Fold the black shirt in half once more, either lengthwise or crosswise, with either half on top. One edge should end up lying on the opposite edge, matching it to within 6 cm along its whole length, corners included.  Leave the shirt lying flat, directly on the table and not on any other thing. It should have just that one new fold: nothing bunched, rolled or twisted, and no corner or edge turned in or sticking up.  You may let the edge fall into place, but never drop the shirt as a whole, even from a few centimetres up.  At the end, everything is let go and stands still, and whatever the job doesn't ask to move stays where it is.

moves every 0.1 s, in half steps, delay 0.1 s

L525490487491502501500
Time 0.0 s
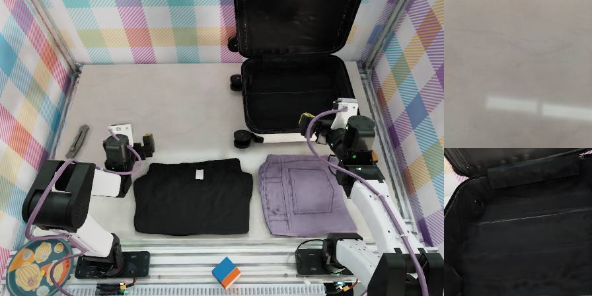C560 R567683382486537592598518507093 L424721389492547588599497511094

L548478475483504500500
L569462465478504501500
L543460481486498501500
L539470479481494501500
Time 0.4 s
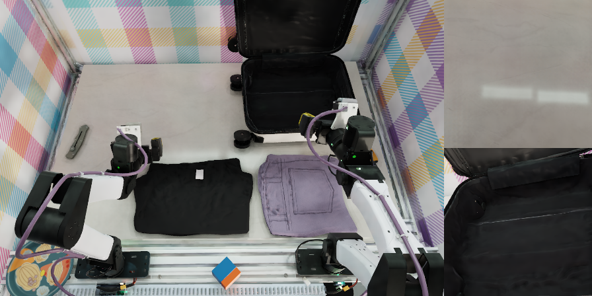C560 R567683382486537592598518507093 L435717385498553585600498503094

L541484468475492503500
L558474461475494503500
L540468474486494501500
L533472474484492502489
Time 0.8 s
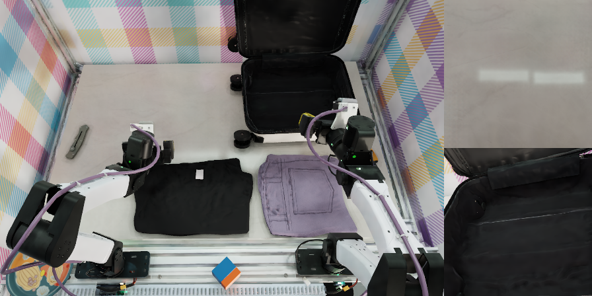C560 R567683382486537592598518507093 L446716380500563578600499500094

L538478468482490503489
L559470462481494504494
L541468475488494501500
L533474474487490502491
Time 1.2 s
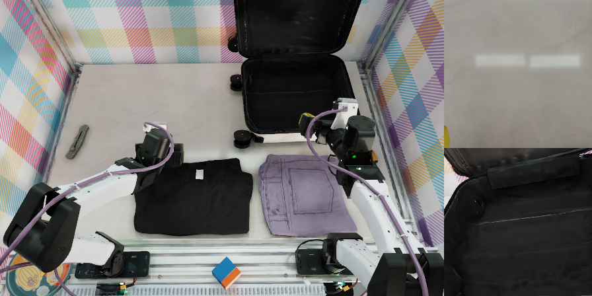C560 R567683382486537592598518507093 L456714375502570572600499498083

L535482467484490504491
L558478461482492506495
L542484472486492505500
L533494471483490507490
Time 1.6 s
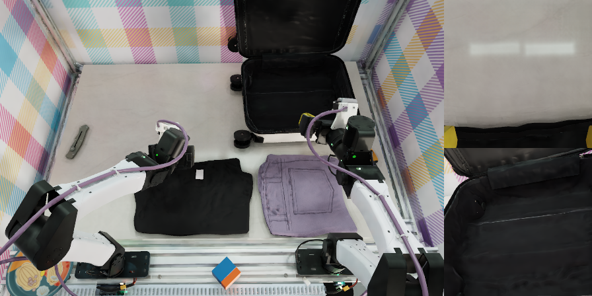C560 R567683382486537592598518507093 L466711370504575566600498496075

L534498465481490508490
L556492462480494507495
L541490471486494505500
L535494470485492506491
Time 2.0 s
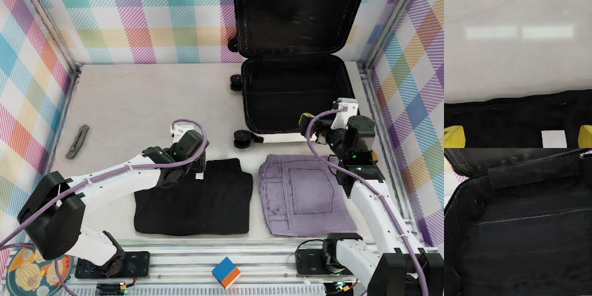C560 R567683382486537592598518507093 L475711364504581559600499496065

L540498466483492507491
L560498460479496508495
L543498467485496506500
L539502465483496507490
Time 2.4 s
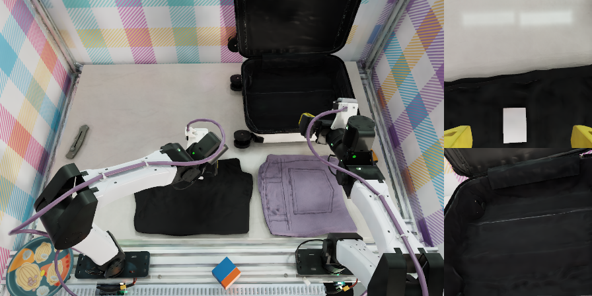C560 R567683382486537592598518507093 L485711360503585553600499495057

L544506461479496508490
L565508453475500506494
L546506462479500505500
L540510459476500505489
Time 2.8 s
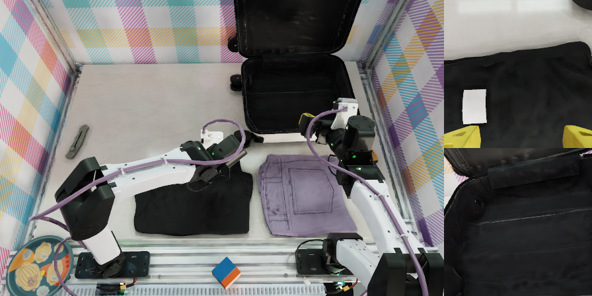C560 R567683382486537592598518507093 L495712355504588546600499494047

L543516457473498507489
L563520450470502507494
L544518456477502506500
L539522455476500508500
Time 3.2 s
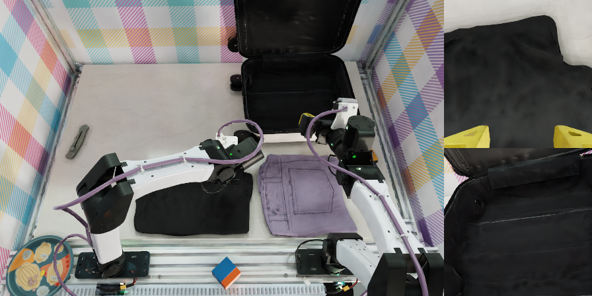C560 R567683382486537592598518507093 L504714351504593537600498492037

L536524457476500508500
L547528459476500508500
L529524462479500508500
L520524466484498509500
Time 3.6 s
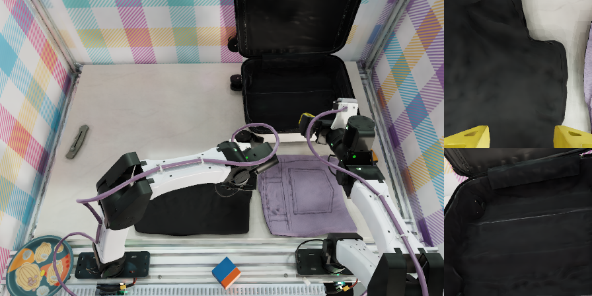C560 R567683382486537592598518507093 L512718346504596529600498491037

L512522472490498507500
L514522475493498507500
L514520478495498506500
L513516483495498506500
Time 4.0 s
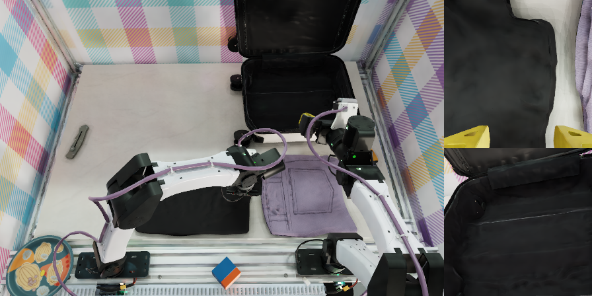C560 R567683382486537592598518507093 L514722343503596526600499491037

L511514487496498505500
L509512489
L509514489
L510516490
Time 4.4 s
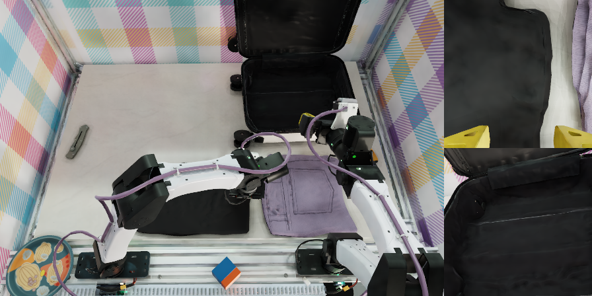C560 R567683382486537592598518507093 L516724342502597526600500491037

L511516492
L511510495
L509504496
L508502497
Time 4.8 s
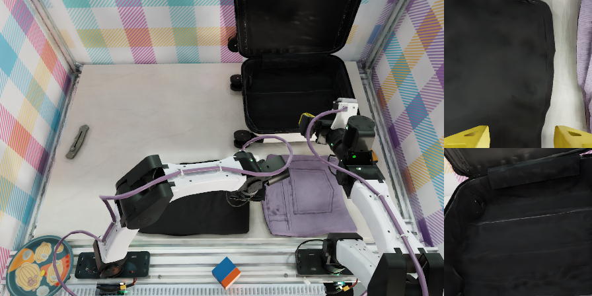C560 R567683382486537592598518507093 L516725341501597525600502491037

L508500497
L508500497
L508500497
L508500497
L508500497
L505502496
L499504496
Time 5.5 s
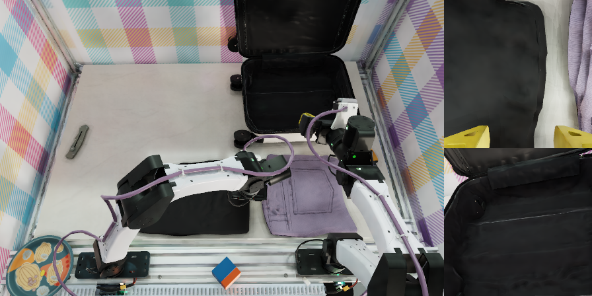C560 R567683382486537592598518507093 L517725341502597525600500492037

L498502497
L496502498
L496502498
L495502496
L495502496
L495502496
L495502496
L495502496
L496502498
L494502499
L494502499
L494500499
L494500499
L494500499
L494500499
L499504498
L500510497
L503512498
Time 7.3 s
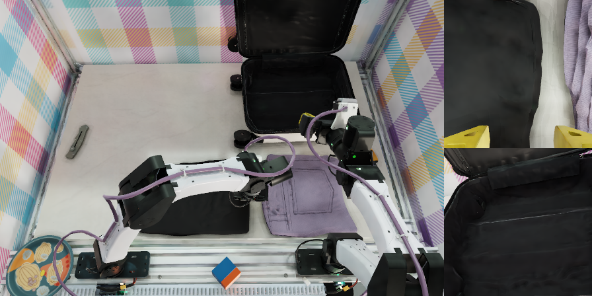C560 R567683382486537592598518507093 L518726341501597525600501492037

L500514497
L502516499
L502514499
L502516499
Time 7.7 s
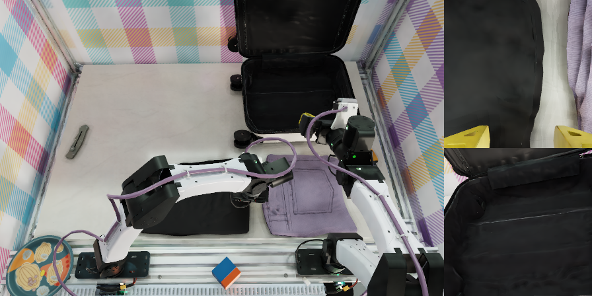C560 R567683382486537592598518507093 L518727341500597525600502492037

L503520500
L503522500
L500526500
L499528498
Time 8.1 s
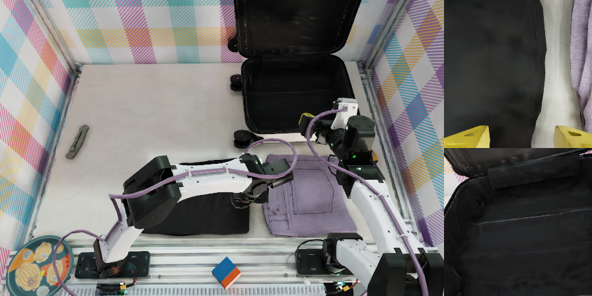C560 R567683382486537592598518507093 L518729341500597524600502492037

L496530498
L496532498
L496534498
L496532498
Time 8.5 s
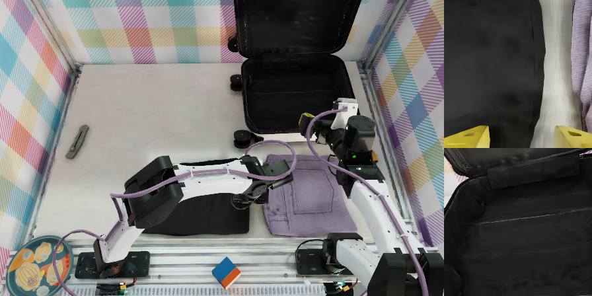C560 R567683382486537592598518507093 L518731341500597525600502492037

L496532498
L495532496
L493530497
L493532497
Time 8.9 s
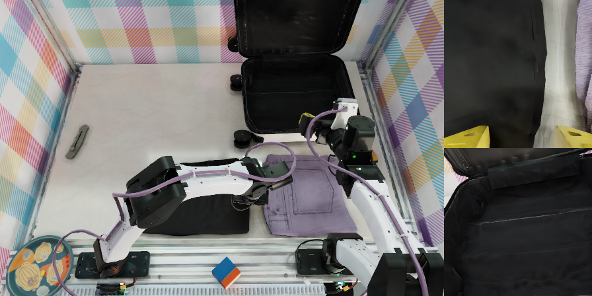C560 R567683382486537592598518507093 L518733341500597525600502492037

L493536497
L493538497
L500500500
hold
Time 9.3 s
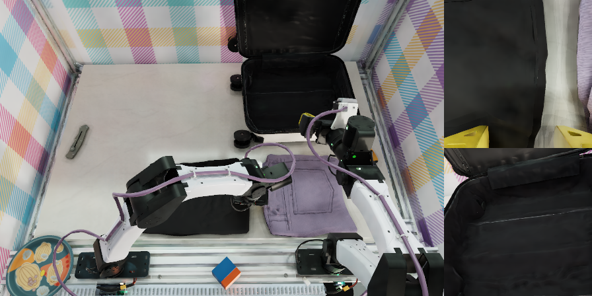C560 R567683382486537592598518507093 L518733341501597525600501492037

hold
L500504500
L497506500
L497506500
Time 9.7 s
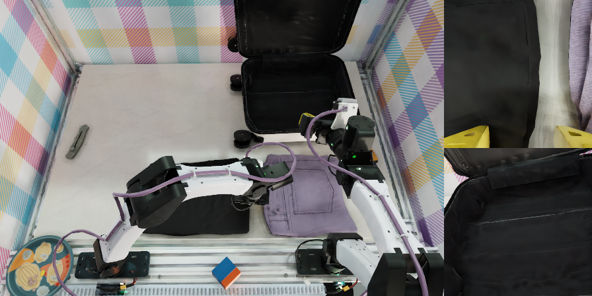C560 R567683382486537592598518507093 L519733341501597525600501492037

L497504500
L496504498
L497504500500500500464
L497504500500500500464
L499504498500500500485
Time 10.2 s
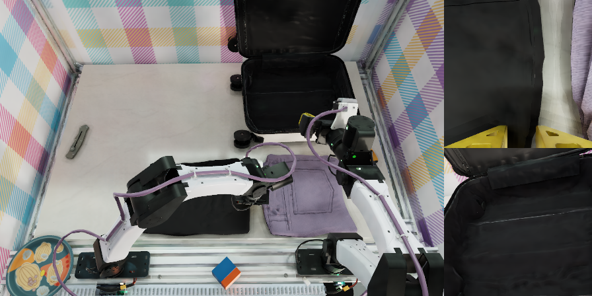C560 R567683382486537592598518507093 L519733341501597525600501492009

L494504499500500500493
L494504499500500500493
L494504499500500500493
L487474499506498501493
L481440501510498500493
L458402503516494501493
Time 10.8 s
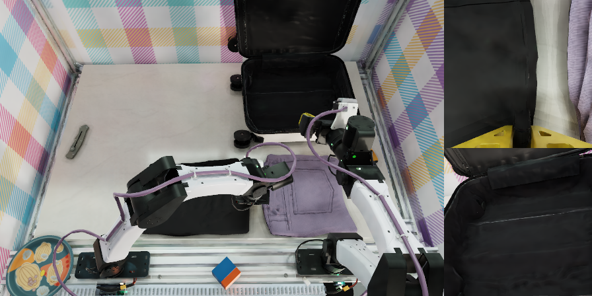C560 R567683382486537592598518507093 L519733341501597525600501491009

L437364506522490499493
L417338508522486499493
L425380509517488503493
L417394508514488505493
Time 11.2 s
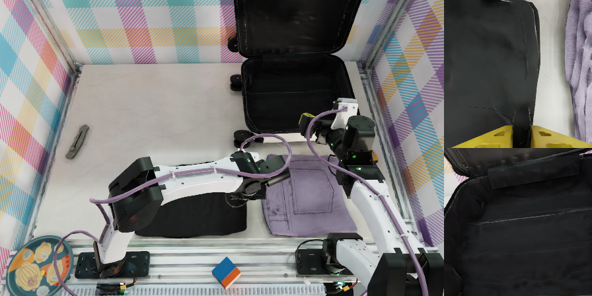C560 R567683382486537592598518507093 L513714341503595531600498495009

L409396511510490507493
L398374509511490505493
L382358514511490502493
L407388515512492499493
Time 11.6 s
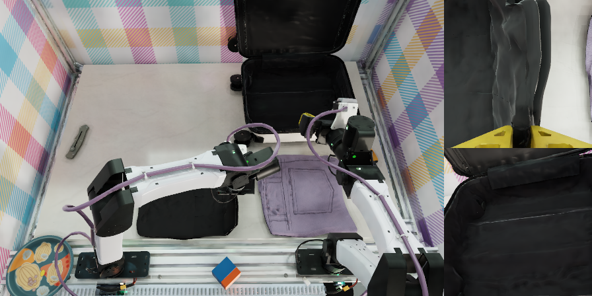C560 R567683382486537592598518507093 L503702340500595532600501499009

L402398514511494502493
L402422511509496499493
L392428511509498496493
L384436507509498491493
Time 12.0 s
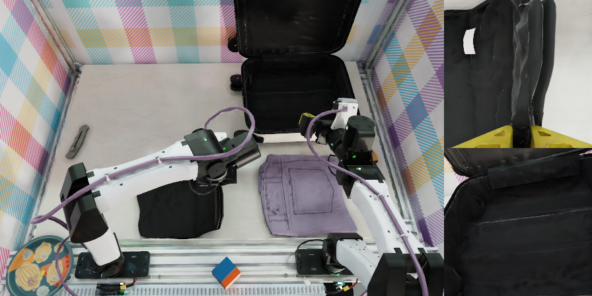C560 R567683382486537592598518507093 L491690342501594534600498503009

L412456502506502495493
L417478498505504489493
L419494497503506480493
L406496499503506470493
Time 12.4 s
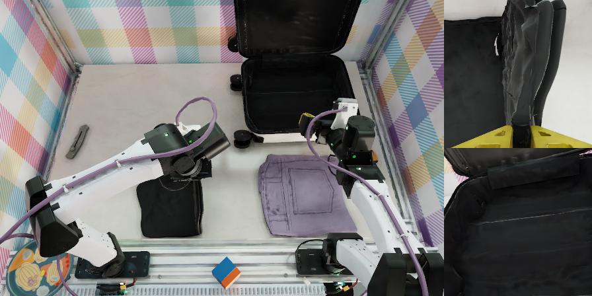C560 R567683382486537592598518507093 L475687342502594535600496506009

L440484502506508471493
L455496503508512467493
L459512505510512466493
L441522508510510463493
